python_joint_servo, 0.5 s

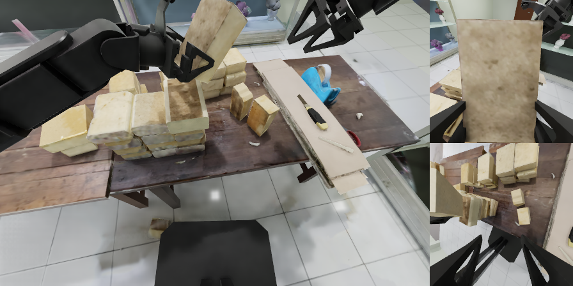R joints -75 50 63 -102 -106 -29 73, 584 -180 351, 17 54 -82, 35 -81 -46, 70. L joints 54 -43 -59 112 74 3 -35, 567 46 331, 47 -80 -37, -84 -54 11, 80. Torso joints 59. Base. Camera 215 25 545, 51 -3 -86, -2 -100 2
right.servo_j([-1.304, 0.878, 1.100, -1.774, -1.851, -0.510, 1.268])
right.gripper.move(0.070)
left.servo_j([0.949, -0.748, -1.024, 1.955, 1.283, 0.057, -0.619])
left.gripper.move(0.080)
torso.move(0.059)
base.move(0.000, 0.000, 0.000)

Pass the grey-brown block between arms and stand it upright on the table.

right.servo_j([-1.384, 0.884, 1.047, -1.826, -2.022, -0.676, 1.251])
right.gripper.move(0.074)
left.servo_j([0.906, -0.613, -1.053, 1.935, 1.140, -0.064, -0.541])
left.gripper.move(0.078)
